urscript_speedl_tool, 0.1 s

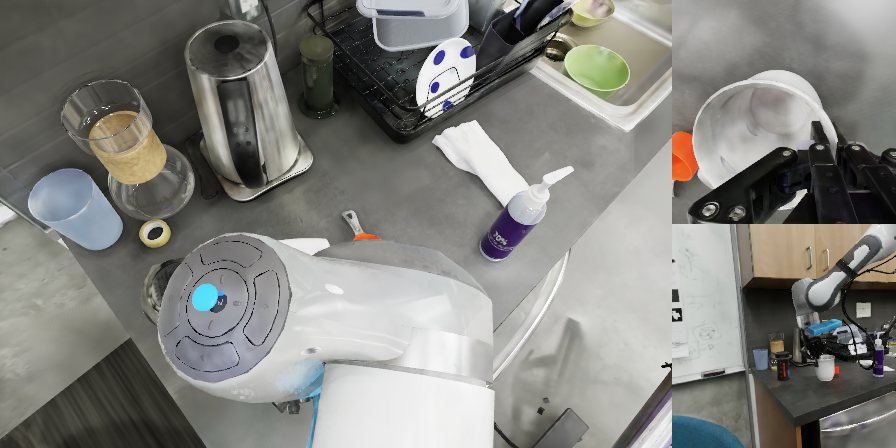R -9 532 87, 13 99 8, -67 15 -73, 7. Camera 643, 0 89 45, 100 0 0

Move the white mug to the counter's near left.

speedl(in_tool([-0.016, 0.053, 0.053, -0.01, -0.07, -0.15]), a=5)
rq_move(254)
